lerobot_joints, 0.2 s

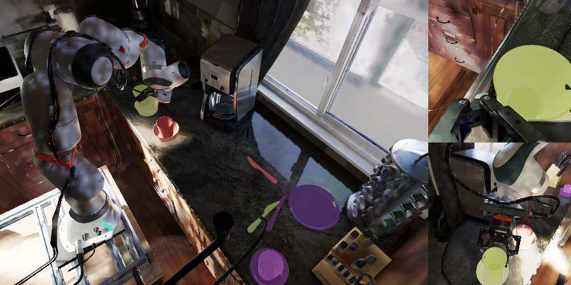R joints 19 12 11 -126 59 122 50, 385 411 111, -36 68 -64, 88 47 -1, 72. Camera 107 -614 915, 37 54 -76, 82 -57 0
{"j1.pos": 19.3, "j2.pos": 12.4, "j3.pos": 10.7, "j4.pos": -126.1, "j5.pos": 59.5, "j6.pos": 121.7, "j7.pos": 50.2, "grip.pos": 82}

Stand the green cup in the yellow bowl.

{"j1.pos": 19.4, "j2.pos": 17.3, "j3.pos": 10.4, "j4.pos": -124.0, "j5.pos": 59.9, "j6.pos": 123.7, "j7.pos": 49.3, "grip.pos": 36}
